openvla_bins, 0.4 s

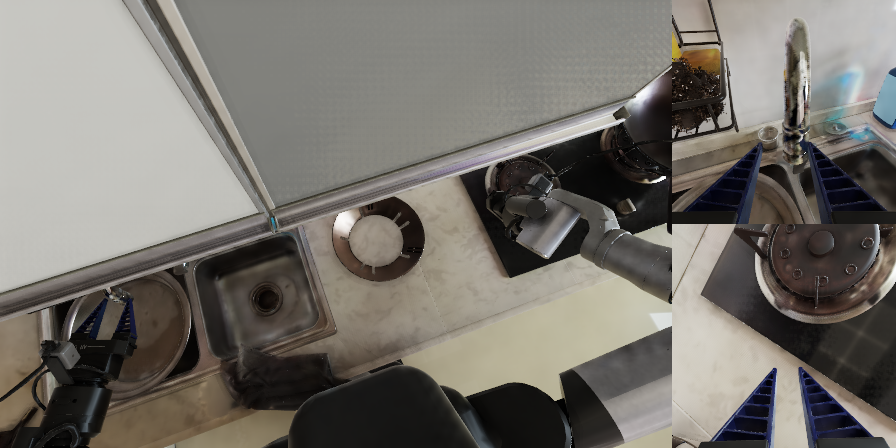R 430 -39 919, 13 -19 97, 77 64 2, 24. L -443 159 689, -1 -86 51, 100 -1 0, 47. Camera 967, 0 -30 -95

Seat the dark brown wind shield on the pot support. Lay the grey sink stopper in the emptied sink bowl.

76 162 123 149 97 124 73 150 165 129 110 134 138 114
